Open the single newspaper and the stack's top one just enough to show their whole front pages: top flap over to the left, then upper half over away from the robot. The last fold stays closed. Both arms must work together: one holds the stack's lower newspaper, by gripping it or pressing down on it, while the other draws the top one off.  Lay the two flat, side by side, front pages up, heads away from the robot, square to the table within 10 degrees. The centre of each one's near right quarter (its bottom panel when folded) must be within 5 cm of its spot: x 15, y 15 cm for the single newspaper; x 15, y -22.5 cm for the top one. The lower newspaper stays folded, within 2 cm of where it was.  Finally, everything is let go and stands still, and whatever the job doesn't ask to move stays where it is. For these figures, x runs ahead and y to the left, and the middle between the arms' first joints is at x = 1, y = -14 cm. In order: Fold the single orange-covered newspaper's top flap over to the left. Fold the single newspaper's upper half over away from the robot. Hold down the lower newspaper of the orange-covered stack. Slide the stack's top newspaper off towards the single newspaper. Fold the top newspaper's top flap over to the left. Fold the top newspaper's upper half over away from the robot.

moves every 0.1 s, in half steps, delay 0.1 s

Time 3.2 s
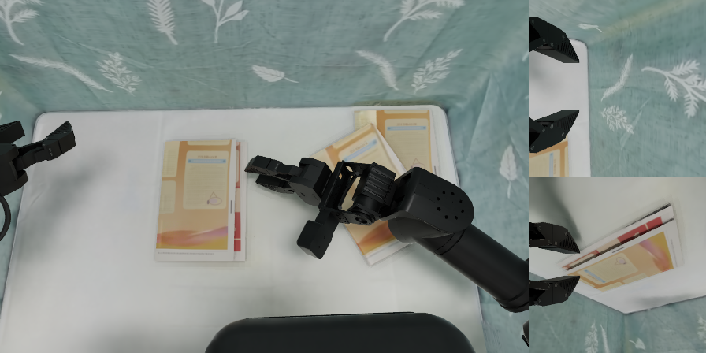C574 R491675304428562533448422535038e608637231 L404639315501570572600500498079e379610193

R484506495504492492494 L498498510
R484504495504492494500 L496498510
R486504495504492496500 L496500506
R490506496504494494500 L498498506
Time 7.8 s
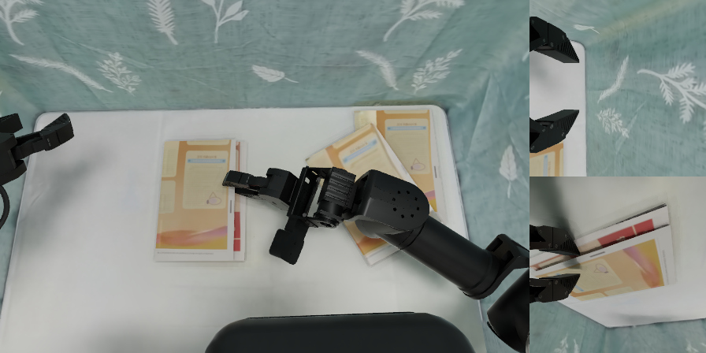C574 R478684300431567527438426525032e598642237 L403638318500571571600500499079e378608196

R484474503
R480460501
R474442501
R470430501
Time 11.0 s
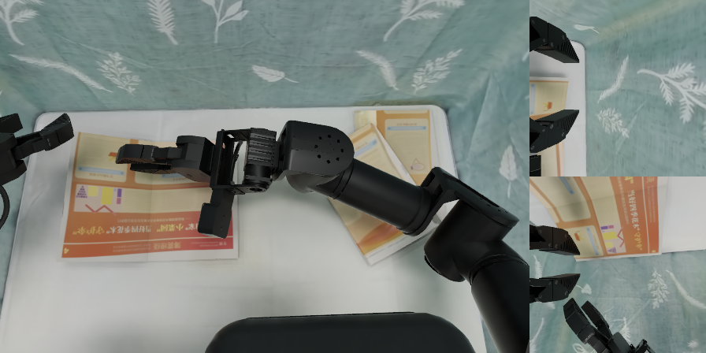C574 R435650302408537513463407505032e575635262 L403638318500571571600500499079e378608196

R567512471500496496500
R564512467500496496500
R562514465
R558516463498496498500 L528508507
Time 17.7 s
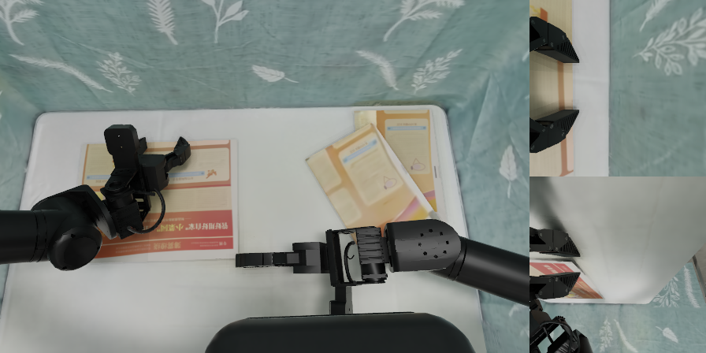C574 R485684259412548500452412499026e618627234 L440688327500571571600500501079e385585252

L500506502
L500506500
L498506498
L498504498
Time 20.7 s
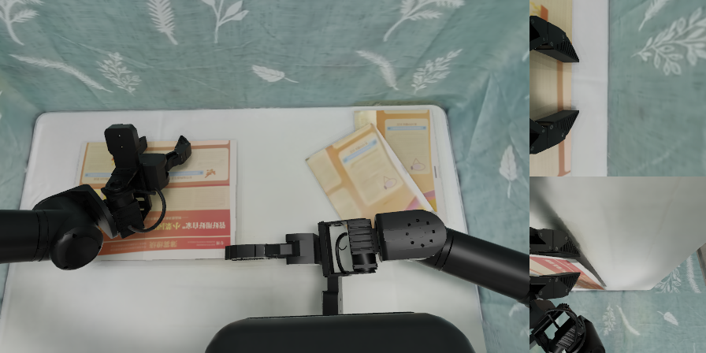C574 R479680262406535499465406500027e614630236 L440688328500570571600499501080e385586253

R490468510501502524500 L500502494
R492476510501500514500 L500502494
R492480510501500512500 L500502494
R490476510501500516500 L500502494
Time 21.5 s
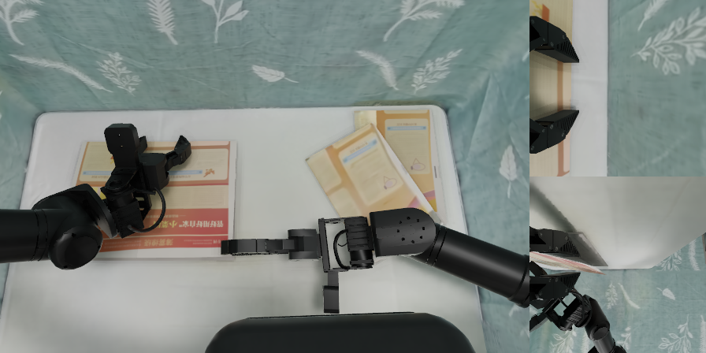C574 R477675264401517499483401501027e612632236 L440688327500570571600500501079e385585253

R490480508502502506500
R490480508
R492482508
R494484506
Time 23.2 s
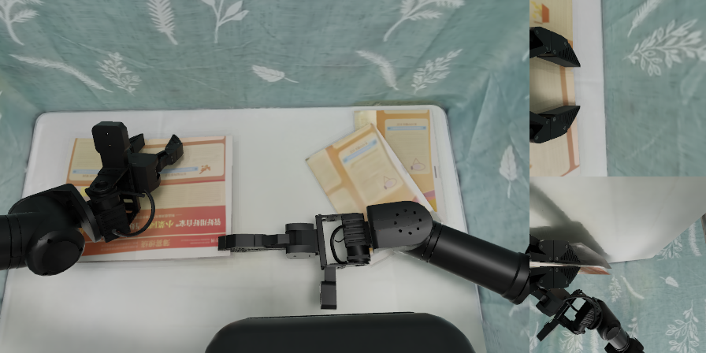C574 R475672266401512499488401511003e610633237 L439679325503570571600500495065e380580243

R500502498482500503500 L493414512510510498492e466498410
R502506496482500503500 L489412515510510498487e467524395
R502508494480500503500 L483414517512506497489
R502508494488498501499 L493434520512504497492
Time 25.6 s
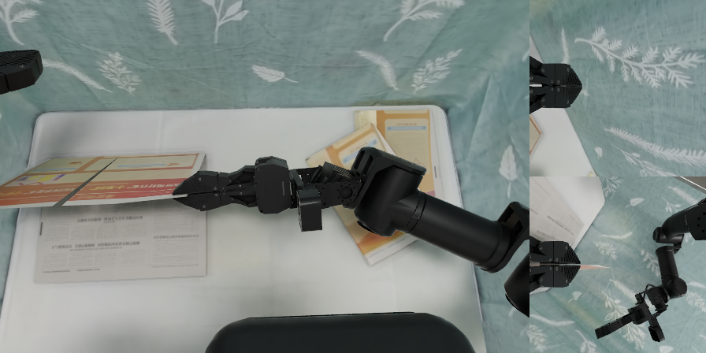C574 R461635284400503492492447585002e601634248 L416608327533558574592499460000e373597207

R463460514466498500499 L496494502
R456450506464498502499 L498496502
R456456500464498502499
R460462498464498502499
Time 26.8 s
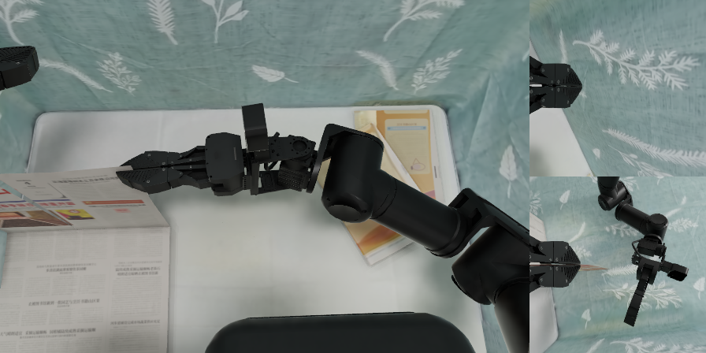C574 R444624289401497489489525596002e585638254 L415607327532557575592500461000e373597207

R497518568472502499499
R499516556478502499499
R500508532488500501499
R499508526490500500499
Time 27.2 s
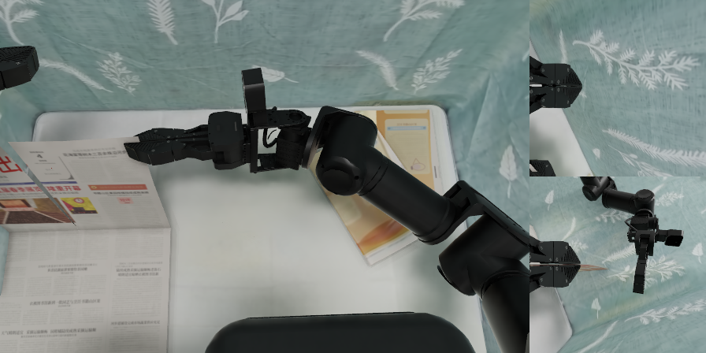C574 R443628301401496490489543590002e580638257 L415607327532557575592500461000e373597207

R499508526488500501499
R499508528488502501499
R499506522490500500499
R499506518492500500499
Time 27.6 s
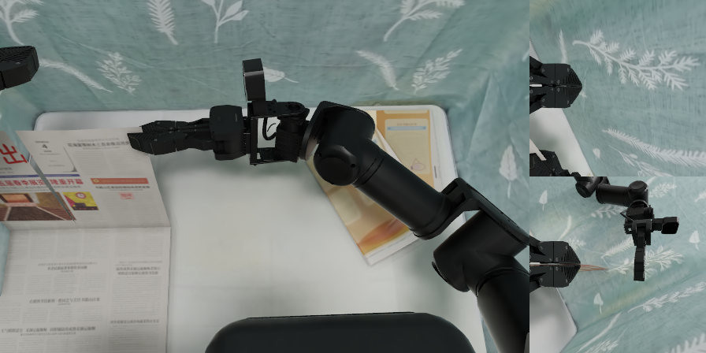C574 R443631305401495491489550586002e578637259 L415607327532557575592500461000e373597207

R499504516
R499502512494500500499
R501500512
R501500514496500500499e503490514
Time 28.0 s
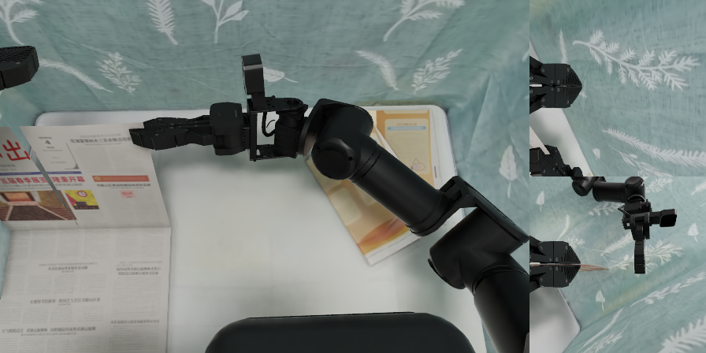C574 R443632308401495491490554584002e576637260 L415607327532557575592500461000e373597207

R499502512494500500499e503488514
R500504510
R500502506500500500529
R500498504500502500529
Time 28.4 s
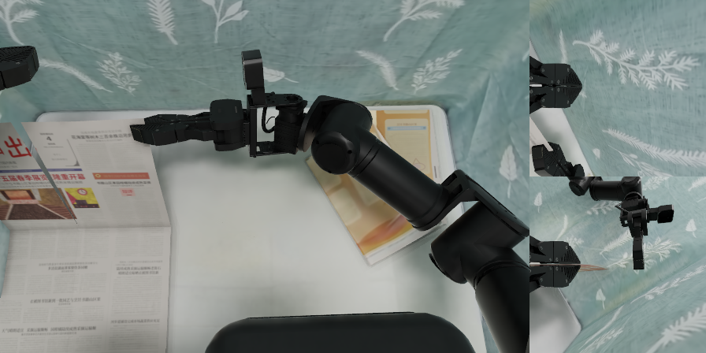C574 R443633309401495491489556582004e576635261 L415607327532557575592500461000e373597207

R500498500500500500523
R500498500500500502509
hold
hold
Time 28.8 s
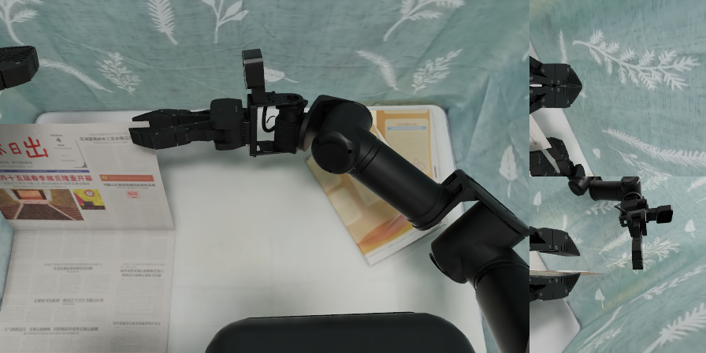C574 R443632310401495491490556582029e577635261 L415607327532557575592500461000e373597207

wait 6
R530502503
R560504505
R567504511
R562504505509500488500
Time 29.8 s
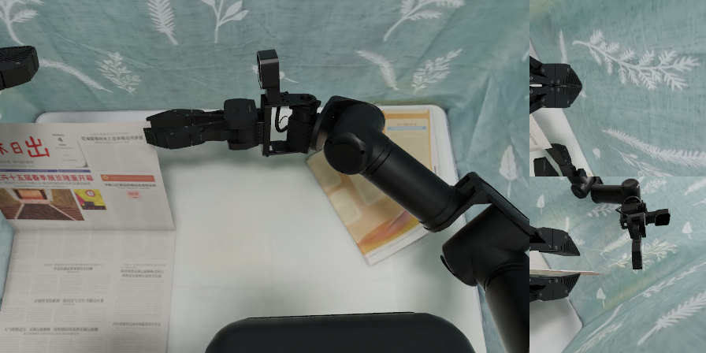C574 R450633310401494491489556582029e582634260 L415607327532557575592500461000e373597207

R564504501519496477500
R570498507525496475500
R572498505525498475500
R552498501517498483500
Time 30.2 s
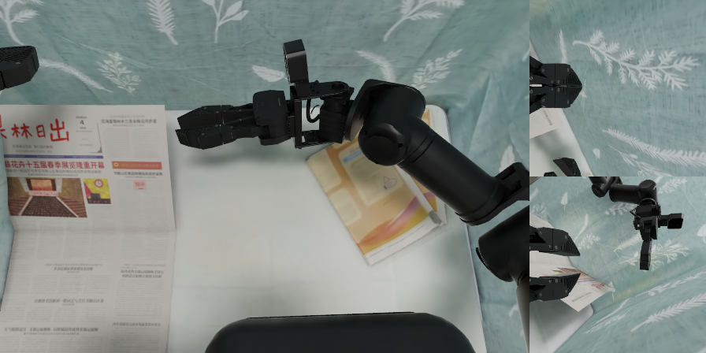C574 R463635310401510489495547588029e594628261 L415607327532557575592500461000e373597207

R552498501515498485500
R564502497517498481500
R564502499517498481500
R564500497517498483500e541474486
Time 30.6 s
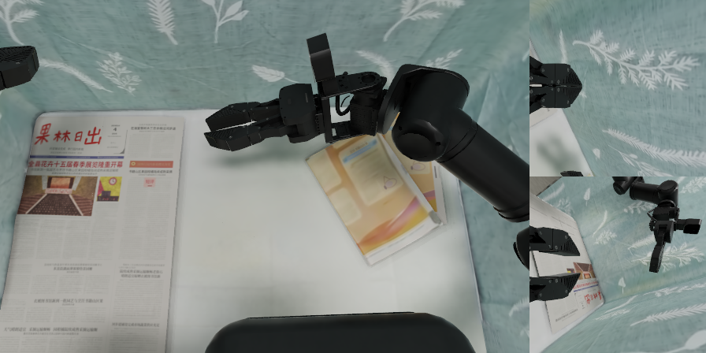C574 R475635310404524489499536593029e604622260 L415607327532557575592500461000e373597207

R570502495517498481500e545474480
R572502497515498481500
R572504497515498483500
R574504496517498483500
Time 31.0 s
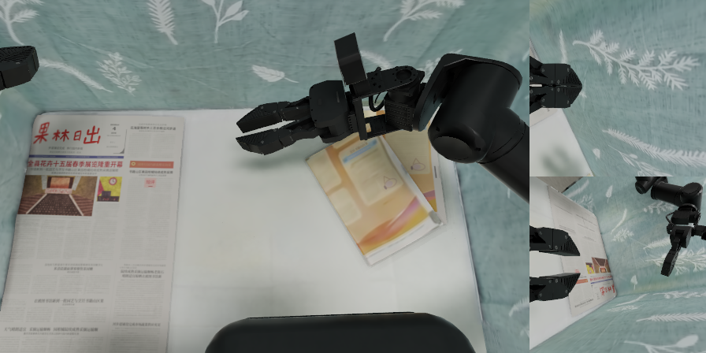C574 R489637308408537491501526597029e613615257 L415607327532557575592500461000e373597207

R572504495517498483500
R572504495515498483500 L530506499500502500500
R572506495515498483500 L558512497500504500500
R572506495515498483500 L574518492498508500500
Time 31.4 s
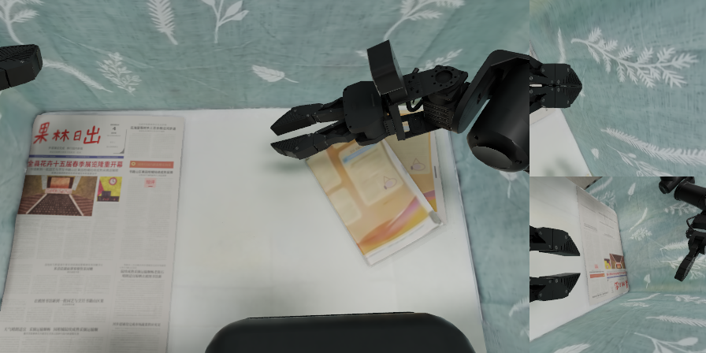C574 R504638307413549494501515599029e623607251 L419607327532557576592500461000e373596208

R572508493515498483500 L574518492498508500500
R572508493515498483500 L574522492498506500500
R572510491515498483500 L574524492498506500500
R572510491515498483500 L574526492498506500500
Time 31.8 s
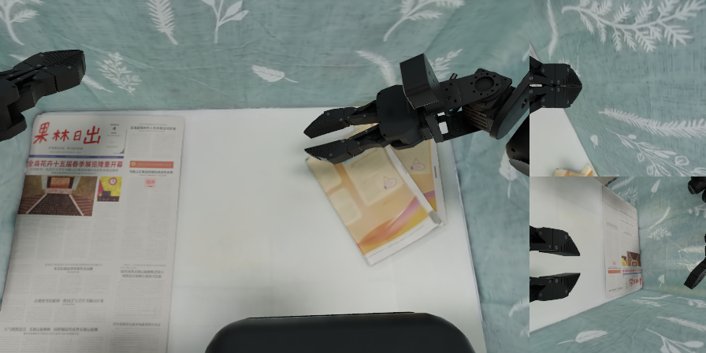C574 R518640306420559498501504600029e630598243 L433610327535557575591500457000e373593210

R574512490513498483500 L574526492498506500500
R572512493513500483500 L572528493498508500500
R572514491515500483500 L572528493498508500500
R572514491515498483500 L572530493498506500500
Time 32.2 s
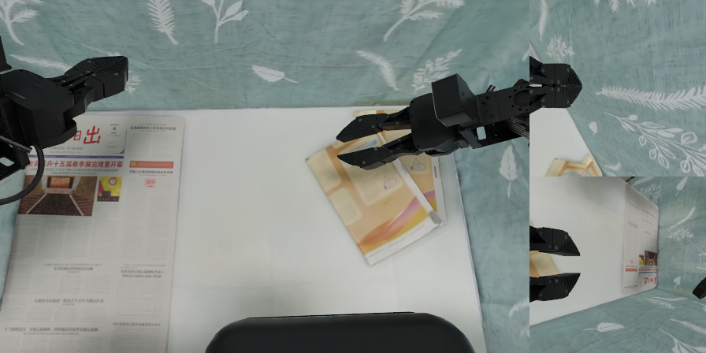C574 R533642304427568504499493600029e636587234 L448613327538556573589500454000e372588214

R572518491513498483500 L572530493498506500500
R572520489513498481500 L572532491496506500500
R574520488515498481500 L572534493496506500500
R572520489515498483500 L570534493496506500500
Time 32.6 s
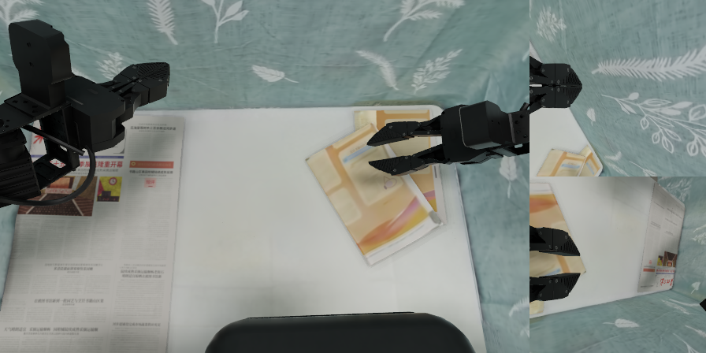C574 R547645302436576511496482598029e638574225 L462617327540556572587500451000e373579222

R570524489513500481500e493428470 L568536491496506500500
R570526489513500481500e491432474 L570534493
R567526487513496481500 L568534493498506502500
R566528489515498481500 L568536493498506502500
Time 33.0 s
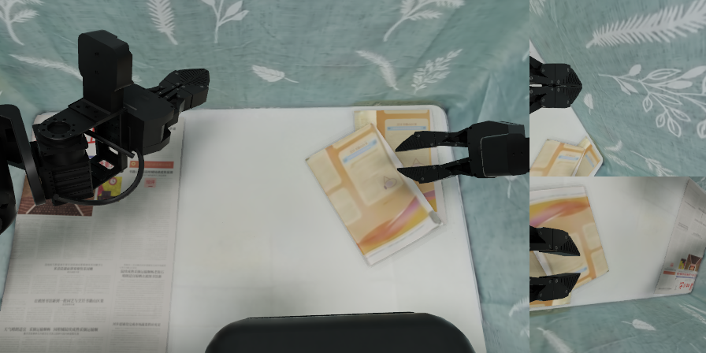C574 R561650301445582519491472596029e637560219 L476623327542556571586500449000e377568234

R566528493515500481500 L568534497498506500500
R559528487513498481500 L568534495496506500500
R556528489515498481500 L564534499498504500500
R550530490515498483500 L568534499e543506568
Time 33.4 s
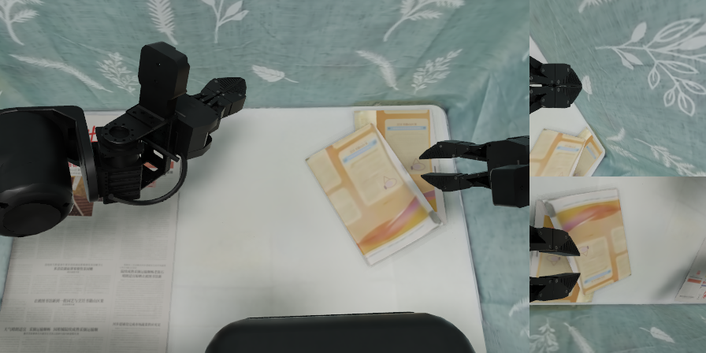C574 R575655300457586528485462591029e636553215 L490628327544557569584501446000e385563248

R548532490513498483500 L566534499498504500500
R542534492513498483500 L568532499498506500500
R538536494515498481500 L566532501498506500500
R536538492515498481500 L564532501
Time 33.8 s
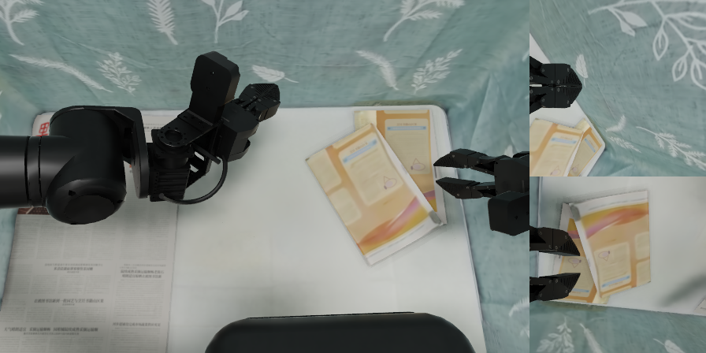C574 R584662299467587538478454586029e634550213 L504634327546557568582501443000e395564262

R530540491513498483500 L562534503498504500500
R524542493513498483500 L566534501
R518540495515498483500 L564534503498504500500
R506524494508500492500 L564534503498506498500
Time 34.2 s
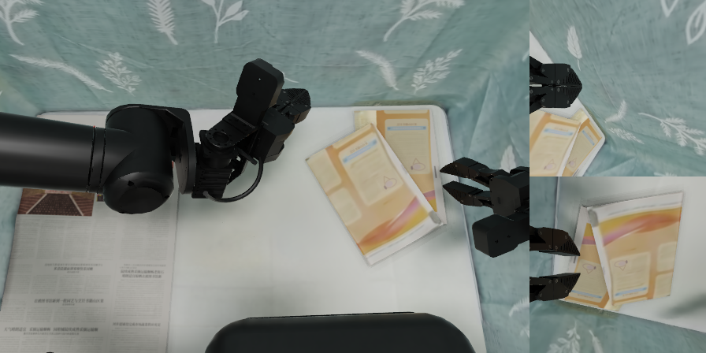C574 R591670299478585548469448580029e635551215 L517640328548557566581501441000e407567272

R498510492 L562534505500504500500
L562534503500504500500
L564534505498506500500e551536528
L562536507
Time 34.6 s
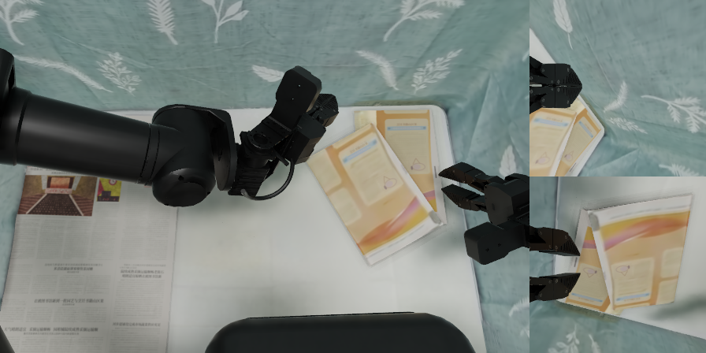C574 R591672298480585549468447579029e635552215 L530647329551557564578501438000e419571279

L562534507500504498500
L562534507500506498500
L561536509
L561536509498504500500
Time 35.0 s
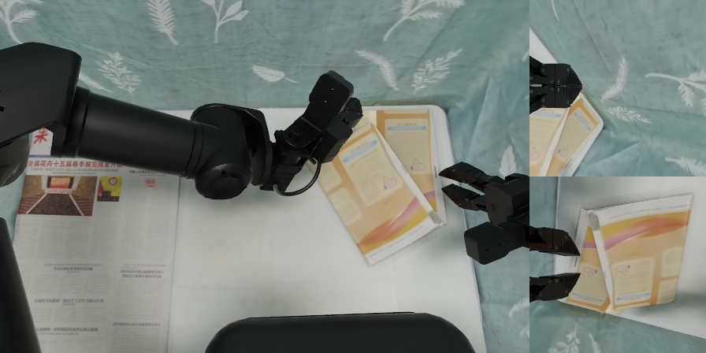C574 R591672298480585549468447579029e635552215 L543653330553557563576500435000e430578283

L561538509498506500500
L559538513500506500500e544554504
L559540511e540562500
L559542513498504500500
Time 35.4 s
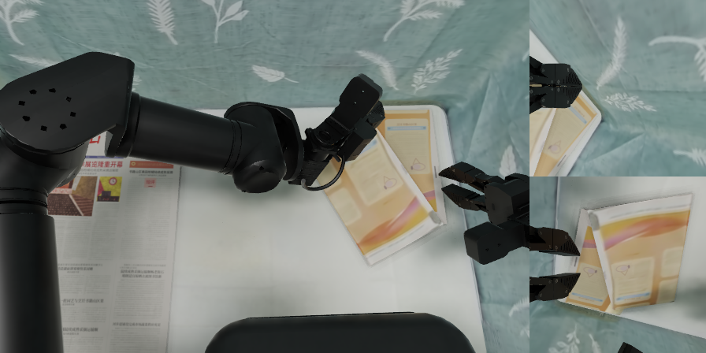C574 R591672298480585549468447579029e635552215 L556660333556557561573501432000e442586285

L561540513498506500500
L549536518498504500500
L529526511e520544491
L521524511500502500500e510546490
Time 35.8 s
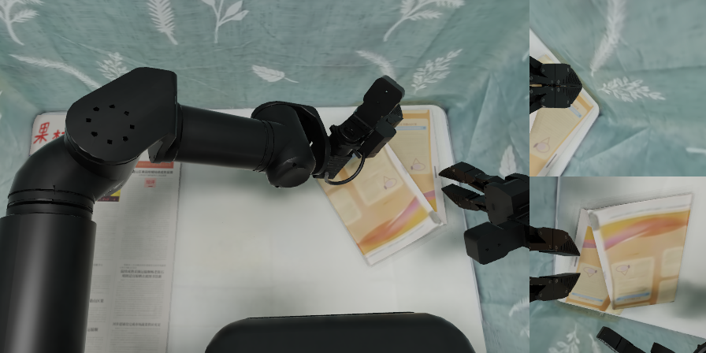C574 R591672298480585549468447579029e635552215 L568667335558557558570501429000e452593284

L523524513498502498500
L522522509498504500500
L518516509
L514516507e505544488
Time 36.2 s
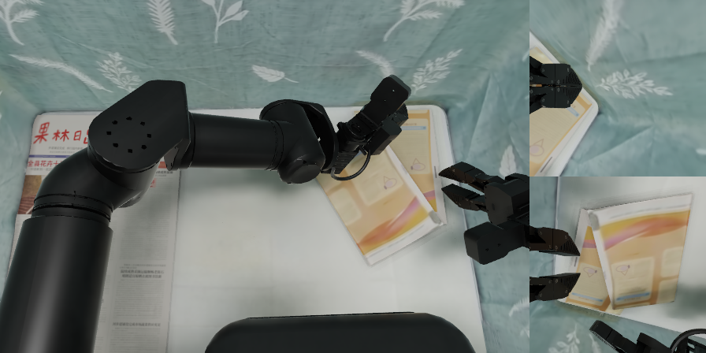C574 R591672298480585549468447579029e635552215 L572671338560557557569501427000e455600283

L512516503498502498500
L510512502
L506510504
L508508500
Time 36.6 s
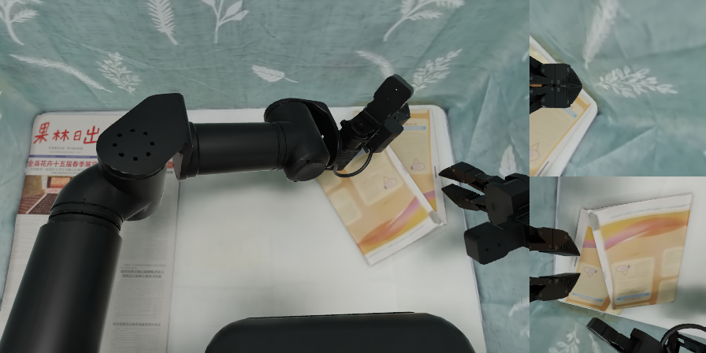C574 R591672298480585549468447579029e635552215 L574673339560557556568501426000e456607280

L508510502
L510510502498502500500
L506508498
L502504498494498496500
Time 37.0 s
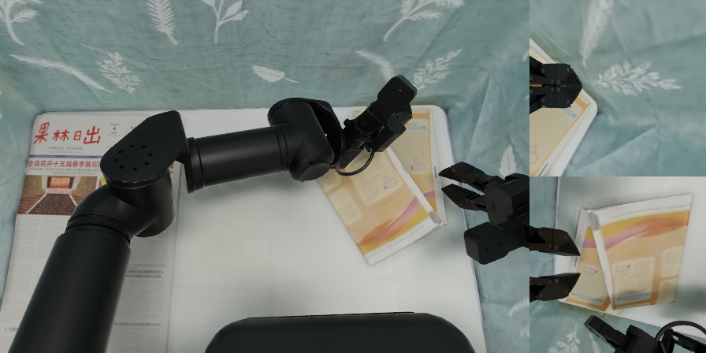C574 R591672298480585549468447579029e635552215 L576675340561557555567502425000e457614277

hold
hold
L500504498
L500504498
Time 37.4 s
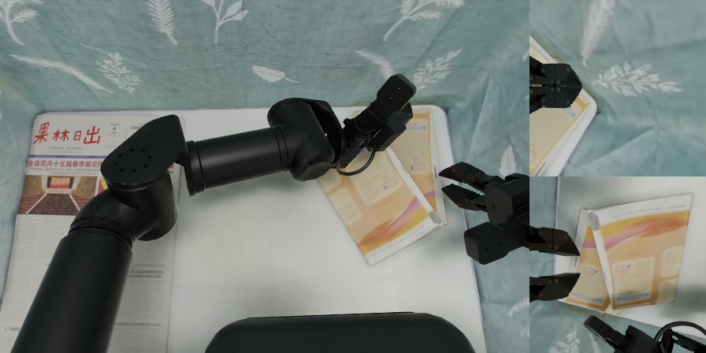C574 R591672298480585549468447579029e635552216 L576674340561557555567500426000e457616276

hold
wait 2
R494514502 L497518488
R486530503 L495534478
R488542501 L495548478
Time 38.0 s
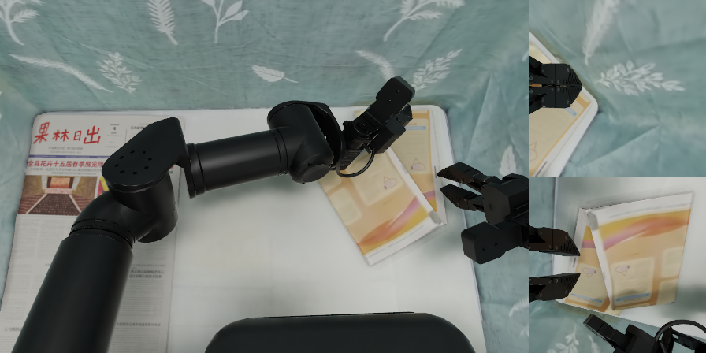C574 R590674298480585549469447579029e636554216 L576676338561557555567500426000e457618275

R496546500 L497550484
R502536500 L498542492
R502522500 L502532496
R490510496500498500500 L502518498
